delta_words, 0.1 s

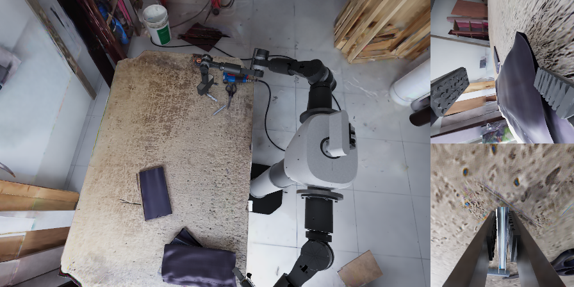R -62 1403 854, 1 100 0, 62 -1 79, 12. L 119 1321 -309, -63 26 73, 18 97 -19, 80. Camera 1436, 0 95 31, 100 0 0

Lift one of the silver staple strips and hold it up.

R left 1 up 2 tipaway 0 close 12 L left 2 near 1 tipaway 0 open 1
